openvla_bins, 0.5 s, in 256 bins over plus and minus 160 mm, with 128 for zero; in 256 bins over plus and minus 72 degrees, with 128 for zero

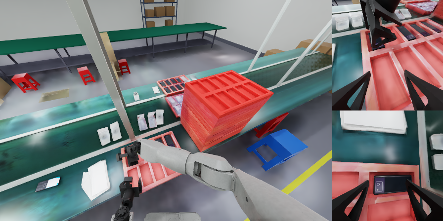R -271 346 806, -53 61 59, -39 -79 47, 87. L -210 446 721, -4 -24 97, 100 -3 4, 80. Base. Camera 883, 0 -69 -72

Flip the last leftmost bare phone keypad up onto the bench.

131 133 135 130 128 130 245 129 130 140 131 129 128 228 128 128 128
